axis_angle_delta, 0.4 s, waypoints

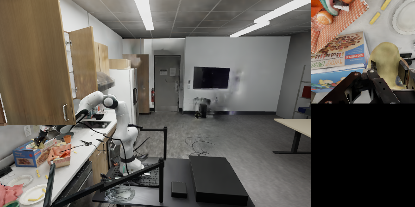R 668 156 269, 52 -5 -85, 16 99 4, 37. Camera -377 1211 887, 9 -97 -23, -100 -10 0

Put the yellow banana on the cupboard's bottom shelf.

position: -5.0 -5.1 17.2; rotation: -0.35 -0.84 0.41 7.8; gripper: 0.0
